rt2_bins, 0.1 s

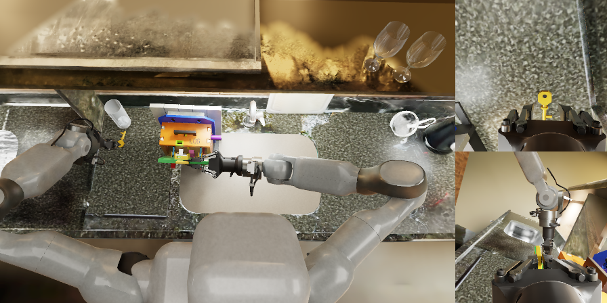R 359 124 226, 8 99 -13, 92 -2 39, 11. L 483 437 66, 33 -9 -94, 26 97 -1, 43. Camera 50 -5 1217, 33 -1 -94, 1 -100 1

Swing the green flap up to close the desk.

0 128 128 128 128 128 128 226 128 128 128 128 128 128 133
